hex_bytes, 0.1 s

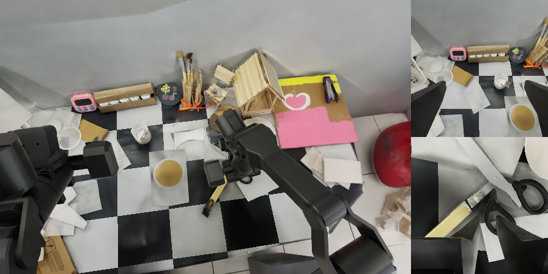R 93 718 179, -1 100 0, 96 1 26, 17. L -251 468 171, -9 63 77, 99 -2 13, 86. Camera 750, 0 93 37, 100 0 0

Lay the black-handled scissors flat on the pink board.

80280582D800800800C9E800800800800800800000
